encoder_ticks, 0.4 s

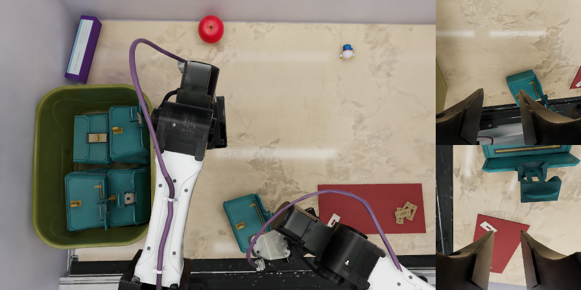R joints 57 106 94 -73 -6 -50, 196 -22 147, -5 12 -99, 96 29 -1, 37. L joints -12 122 133 -88 6 -16, 395 196 220, 19 -14 -97, 6 -99 15, 40. Camera 307 199 870, 12 -4 -99, -1 -100 4
2696,3254,3115,1223,1984,1481,37,1914,3430,3557,1044,2114,1861,40

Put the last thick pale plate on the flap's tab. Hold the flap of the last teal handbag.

2679,3156,2975,1266,2014,1322,36,1817,3410,3485,1034,2098,1767,40
